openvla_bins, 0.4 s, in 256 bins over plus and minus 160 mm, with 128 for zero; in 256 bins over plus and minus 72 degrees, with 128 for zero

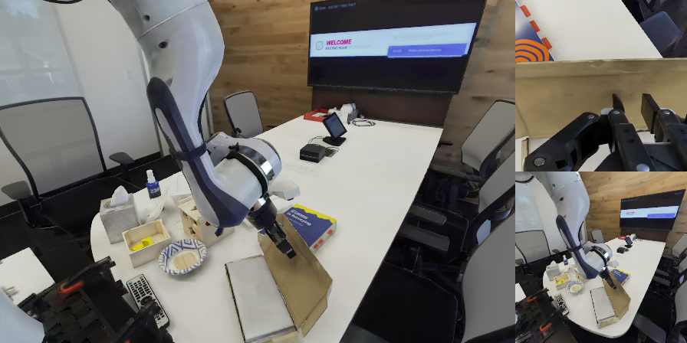R 80 200 639, 54 76 37, 23 28 -93, 24. Camera 626, -3 -90 -44

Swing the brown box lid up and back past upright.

95 91 99 126 126 134 241
